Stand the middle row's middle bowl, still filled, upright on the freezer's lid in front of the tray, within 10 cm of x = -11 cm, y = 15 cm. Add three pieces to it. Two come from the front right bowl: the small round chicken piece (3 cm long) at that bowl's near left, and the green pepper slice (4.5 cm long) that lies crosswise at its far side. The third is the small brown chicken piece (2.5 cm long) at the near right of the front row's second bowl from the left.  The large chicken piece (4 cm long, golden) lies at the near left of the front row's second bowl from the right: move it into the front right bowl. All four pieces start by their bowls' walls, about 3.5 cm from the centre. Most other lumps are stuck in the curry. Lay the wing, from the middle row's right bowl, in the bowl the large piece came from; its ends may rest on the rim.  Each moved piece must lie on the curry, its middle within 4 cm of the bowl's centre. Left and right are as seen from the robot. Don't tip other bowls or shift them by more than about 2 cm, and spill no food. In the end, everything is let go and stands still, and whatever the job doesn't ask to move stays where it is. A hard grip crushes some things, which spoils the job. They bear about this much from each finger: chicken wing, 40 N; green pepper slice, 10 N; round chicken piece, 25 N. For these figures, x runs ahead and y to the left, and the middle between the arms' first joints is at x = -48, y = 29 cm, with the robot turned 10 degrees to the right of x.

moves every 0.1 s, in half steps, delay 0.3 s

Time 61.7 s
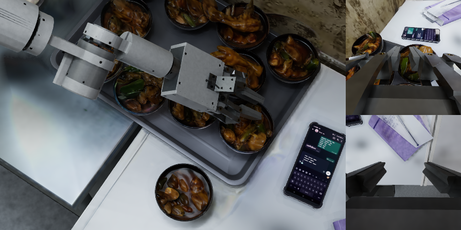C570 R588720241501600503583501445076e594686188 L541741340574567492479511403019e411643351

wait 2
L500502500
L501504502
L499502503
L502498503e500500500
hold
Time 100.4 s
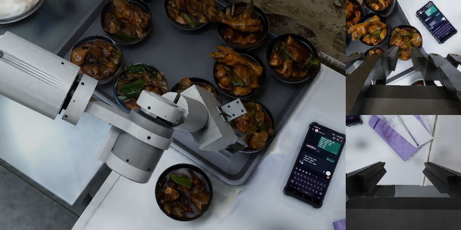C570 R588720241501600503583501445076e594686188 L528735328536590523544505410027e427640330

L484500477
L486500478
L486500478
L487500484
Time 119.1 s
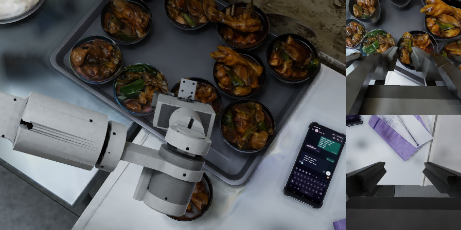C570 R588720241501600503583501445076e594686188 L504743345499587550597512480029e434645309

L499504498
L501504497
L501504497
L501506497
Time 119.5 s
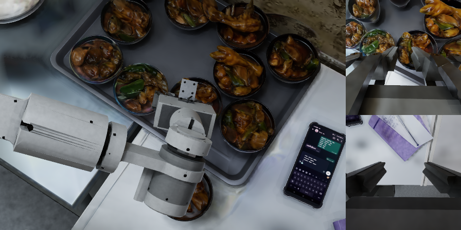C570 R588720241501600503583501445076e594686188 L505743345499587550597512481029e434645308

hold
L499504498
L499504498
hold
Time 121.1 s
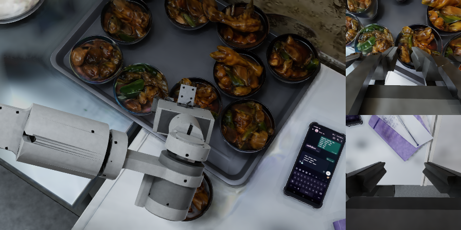C570 R588720241501600503583501445076e594686188 L504746344499587550597512480030e434647306

hold
hold
hold
L500502500
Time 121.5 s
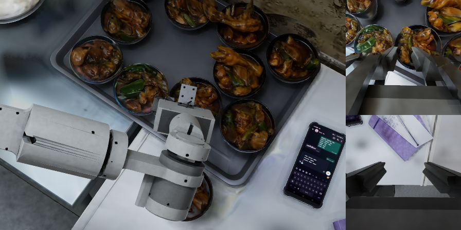C570 R588720241501600503583501445076e594686188 L505746344499587550597512480030e434647305

L501504502
L500504500
L499506498
L500500500
L500500500
hold
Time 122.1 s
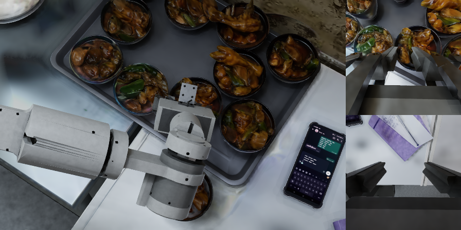C570 R588720241501600503583501445076e594686188 L505746345499587550597512480030e434647305

hold
L501498502500500500487
L501494504500500500487
L499494503500500500490
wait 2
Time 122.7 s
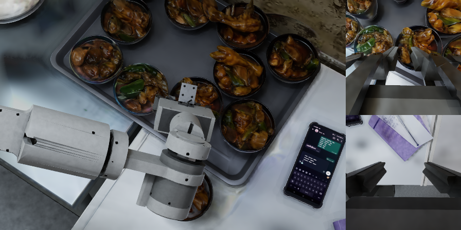C570 R588720241501600503583501445076e594686188 L505746345499587550597512480019e434647305

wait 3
L500494500
L499486503
L499482503
L501482502
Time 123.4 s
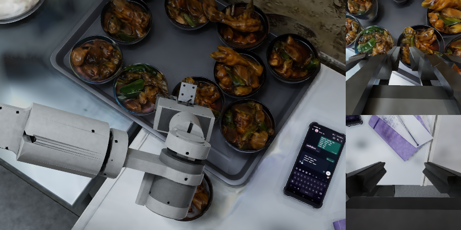C570 R588720241501600503583501445076e594686188 L505746345499587550597512480019e434646306

L501484502
L500486500
L500490500
hold
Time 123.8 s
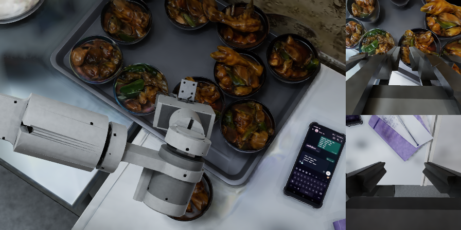C570 R588720241501600503583501445076e594686188 L505742345499587549597512480019e434643308

hold
hold
L500484500498502501500
L501466497
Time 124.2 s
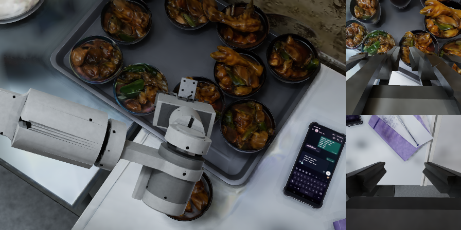C570 R588720241501600503583501445076e594686188 L505741345499587549597512480019e435641310

L518460491500504500500
L533462485500506500500
L532478486500518500500
L523492492500530500500
L523496492500532500500
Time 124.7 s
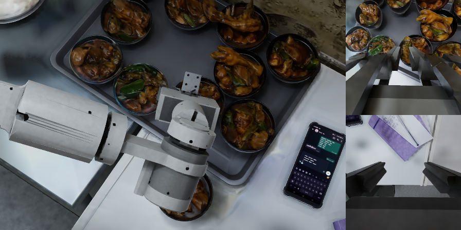C570 R588720241501600503583501445076e594686188 L508733344500587549596513477019e435637311

L527496494501530497500
L518498495500522500500
L518498491500520500500
L524498489500522500500
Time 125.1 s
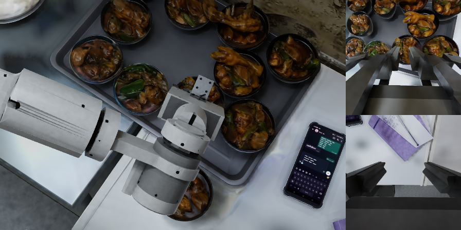C570 R588720241501600503583501445076e594686188 L513733341512587547589512456019e434634315

L526500488500522500500
L514500493500512500500
L516500494500514500500
L524500489500520500500
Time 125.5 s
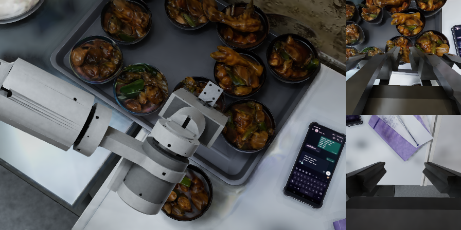C570 R588720241501600503583501445076e594686188 L518733339519587545581512442019e433632319

L526498488500522500500
L514500493500514500500e494508513
L516500494500516500500e492510517
L522500490500524500500
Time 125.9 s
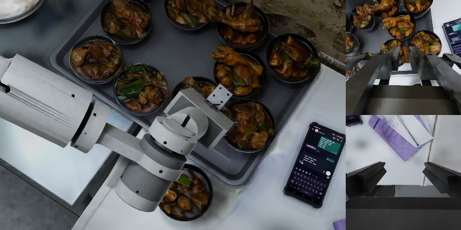C570 R588720241501600503583501445076e594686188 L522733337524587542572513432019e432632320

L519500492499520498500
L514504493499524498500
L515506490500532500500
L513510494500520500500
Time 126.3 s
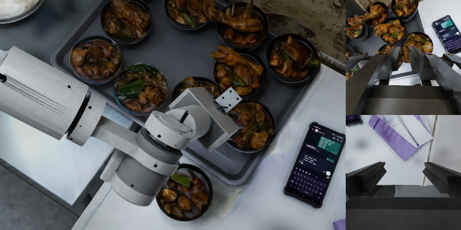C570 R588720241501600503583501445076e594686188 L526732335531587538562512422019e431632324

L511512495
L510512493500504500500
L509510492
L508508494
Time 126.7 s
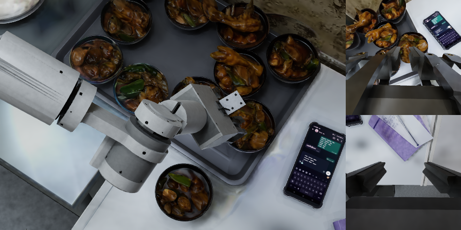C570 R588720241501600503583501445076e594686188 L529734334536587533550512414019e429633327

L508508494500502500500
L506508494
L504508495500502500500
L503504498
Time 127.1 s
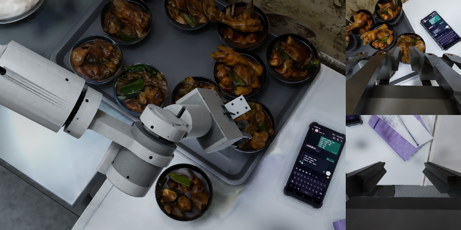C570 R588720241501600503583501445076e594686188 L531735333537587532548512413019e430635325

L502504499
L502506499
L500508500
L500508500
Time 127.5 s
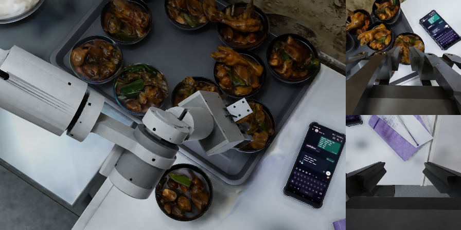C570 R588720241501600503583501445076e594686188 L532736332538587532548512413019e430636324

L500506500
L502504499
L502504499
L499506498
